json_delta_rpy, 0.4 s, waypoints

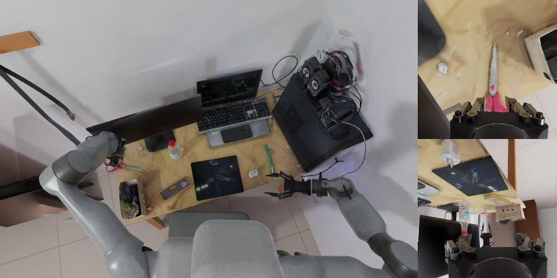R 331 -250 231, 13 93 -35, -99 14 0, 79. L 458 475 92, 0 5 -100, -98 18 0, 37. Camera 72 9 1406, 37 1 -93, 2 -100 0

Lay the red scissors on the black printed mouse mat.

{"right": {"position": {"x": 0.0, "y": 0.2, "z": 0.2}}, "left": {"position": {"x": 3.5, "y": -1.4, "z": -75.7}, "rotation": {"roll": 0.4, "pitch": -0.1, "yaw": -1.8}}}
